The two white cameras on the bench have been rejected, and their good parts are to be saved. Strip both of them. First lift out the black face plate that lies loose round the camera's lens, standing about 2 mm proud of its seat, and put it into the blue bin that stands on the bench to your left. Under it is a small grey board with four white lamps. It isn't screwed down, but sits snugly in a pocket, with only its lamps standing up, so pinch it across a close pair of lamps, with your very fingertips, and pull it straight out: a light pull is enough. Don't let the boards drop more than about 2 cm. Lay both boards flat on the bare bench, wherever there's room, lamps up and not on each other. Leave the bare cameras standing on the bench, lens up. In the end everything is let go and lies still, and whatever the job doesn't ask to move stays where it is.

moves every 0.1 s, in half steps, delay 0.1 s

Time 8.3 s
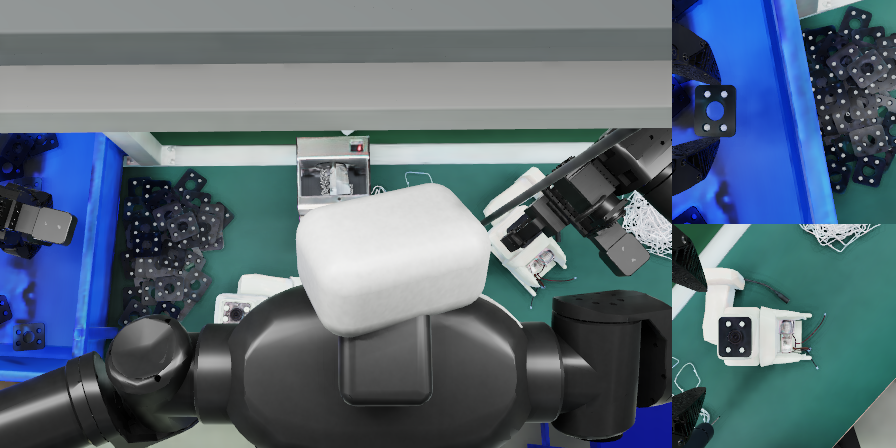C581 R582778297500600500424500435093e636708259 L377781294500600500475500403053e381672221

hold
R504520498502500500468 L500512500
R508540496504500502468 L500524500
R508552492504502504473 L500536500
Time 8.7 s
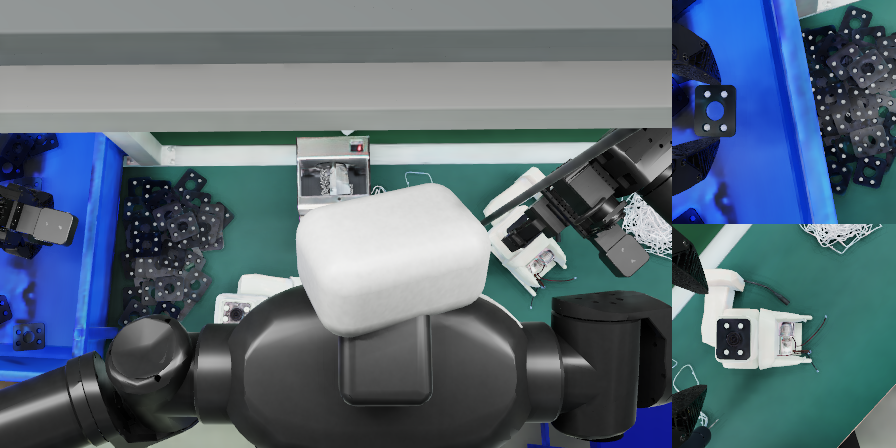C581 R583780297500600501424501435082e635709258 L377783294500600500475500403053e381672222

R510556491504502502487 L498540500
R506540496 L500534498
R500524498 L500526498
R498514500 L498514498
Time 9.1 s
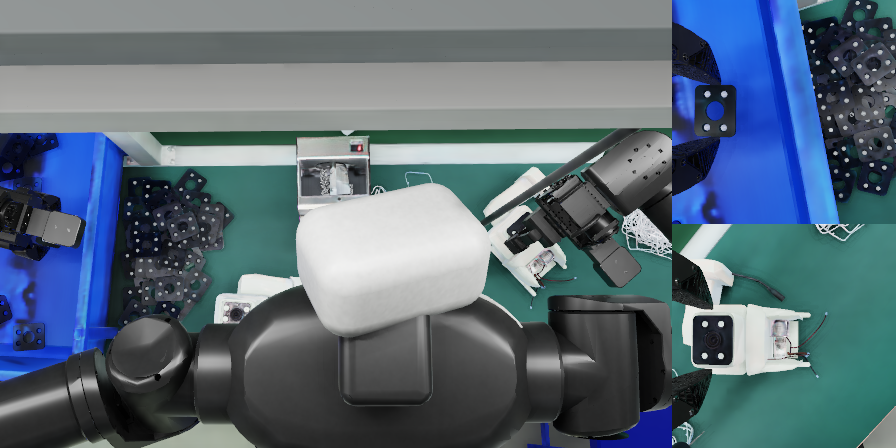C581 R584790296499600503424502435061e635712253 L377789294500600500475500403053e380674225

R500510500e506486500 L498504500
R500506500e508484500
hold
hold
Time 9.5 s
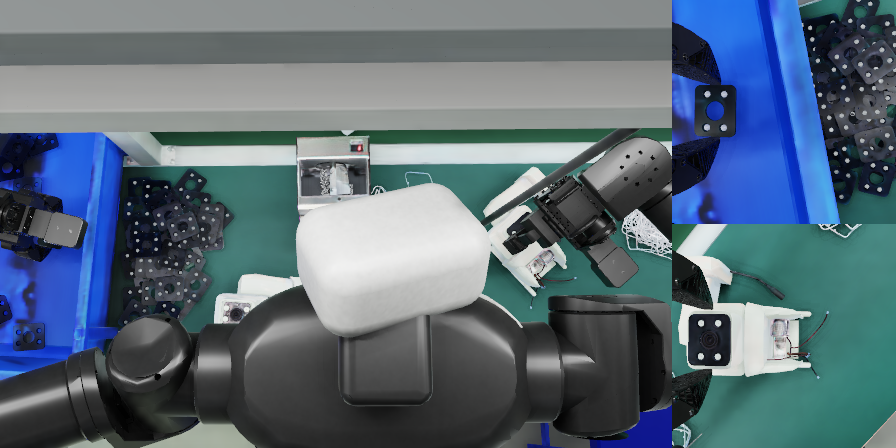C581 R584791296499600503424501435061e636711253 L377791294500600500475500403053e380674225

hold
hold
R500500500502500500483 L500500500500500500514
R500500500502500500483 L500500500500502500510
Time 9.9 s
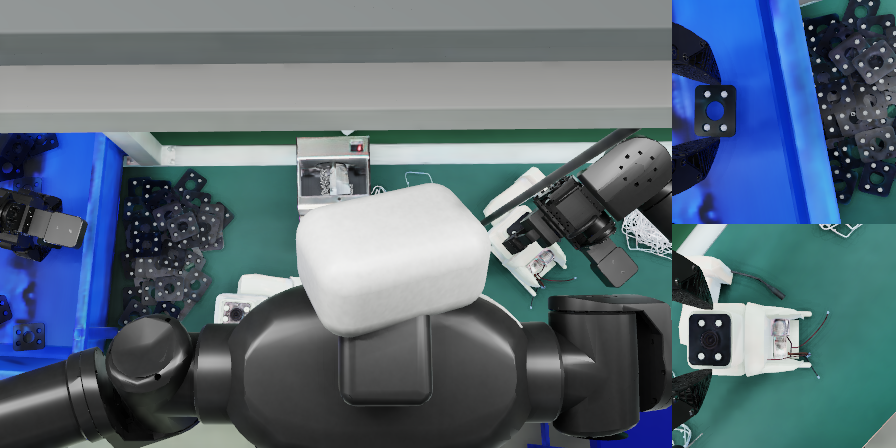C581 R584792296499600504424502435060e636710253 L377791294500600500475500403054e380674225

R500500500500500500486 L500500500500502500507
R500502498498500500491e506488504
R500502498500500500491e506486502
R500502498500500500491
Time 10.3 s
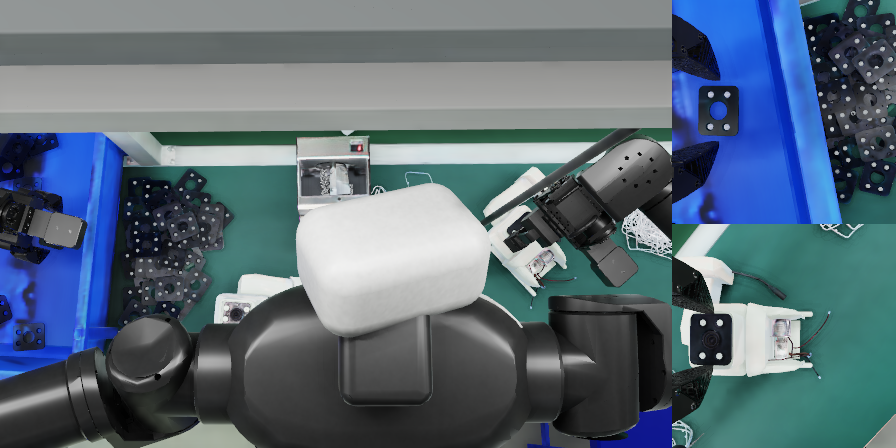C581 R584791296499600504424502435053e636709254 L377791294500600499475499403062e380674225

hold
hold
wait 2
R500492498 L500474500
R500484498 L502446500
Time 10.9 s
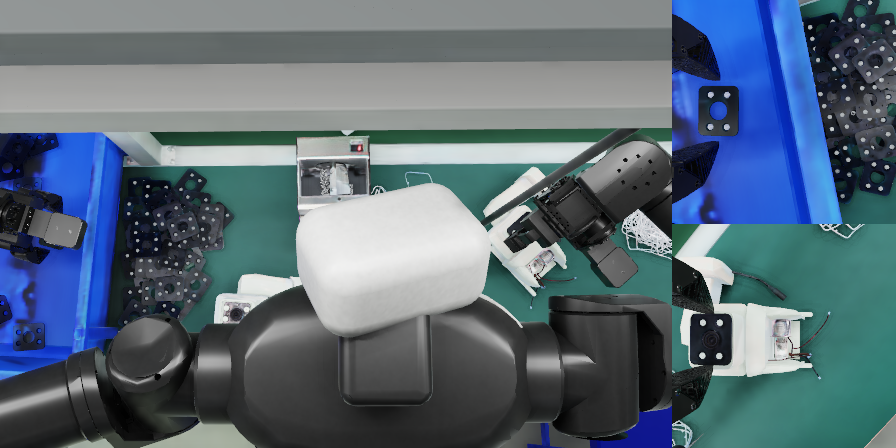C581 R584791296499600504424501435053e637708254 L377790294500600499474499403062e380674224

R502458500 L506402504
R500436502e521432513 L510372505
R499422516497504512490e523422509 L521362511504498498500
R495416526491508527490 L533366510504498496500
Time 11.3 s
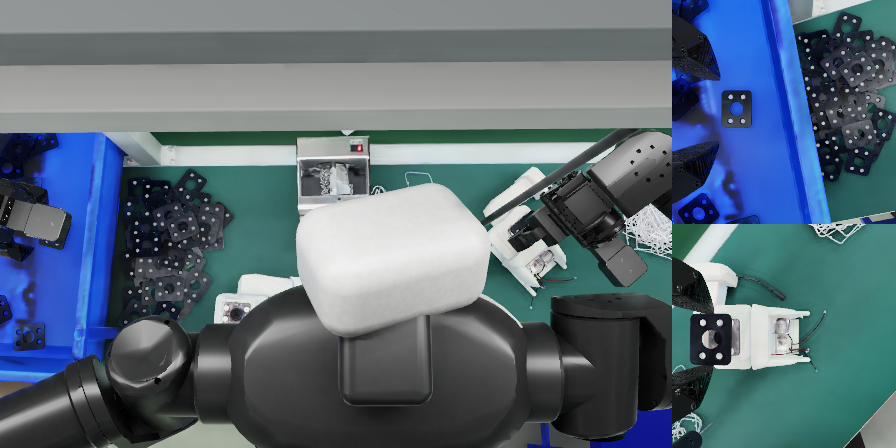C581 R583782295496600501423498436053e639700255 L379770293501600498475498403062e382670217

R496428544490514537490 L571394514501500486500
R495442550488518543490 L603420516501498476500
R493450550485520547490e504484492 L625454517498498470500
R493452548485518547490 L633478517496498468500
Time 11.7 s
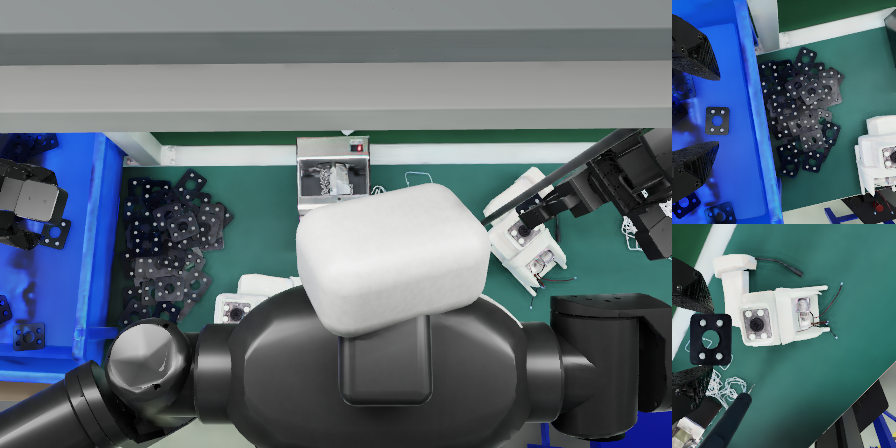C581 R581769301468594492422469445053e641694255 L395751295514599498477501403062e384669213

R482450545483518549490 L641490514496498466500
R471448550481520553490 L641490512496496464500
R454456545481520549490 L641490512496496464500
R442464537481518547490e487528525 L639492512496498464500
